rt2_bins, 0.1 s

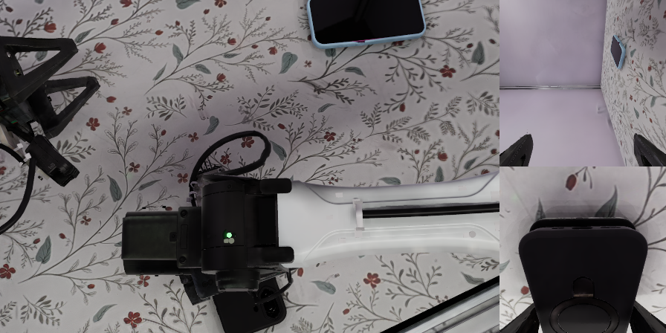R 199 62 23, 0 2 -100, -10 -100 -2, 75. L 446 135 135, 2 -100 1, 1 0 -100, 94. Camera 126 83 746, 23 -11 -97, -42 -91 1

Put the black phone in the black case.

0 128 128 128 128 128 128 164 128 128 128 128 128 128 0
